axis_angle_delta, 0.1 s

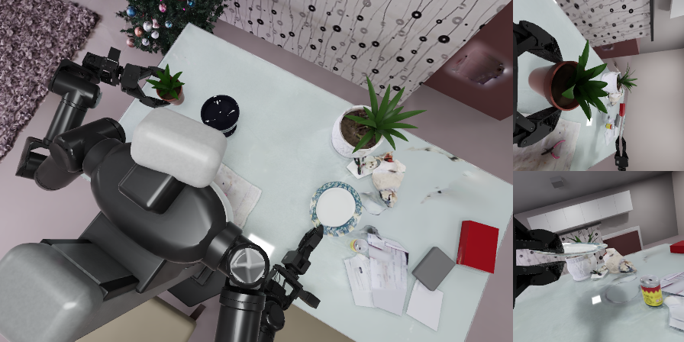R 200 -360 202, 97 -5 -23, -21 25 -94, 14. L 290 308 251, 40 -82 -41, -90 -44 1, 78. Camera 52 -214 1199, 18 13 -97, 58 -82 0

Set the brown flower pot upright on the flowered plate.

right position: 3.9 6.8 -1.7; rotation: 0.57 -0.21 0.79 10.1; gripper: 0.0
left position: 0.0 0.0 0.0; rotation: -0.11 -0.49 -0.87 0.1; gripper: 3.7
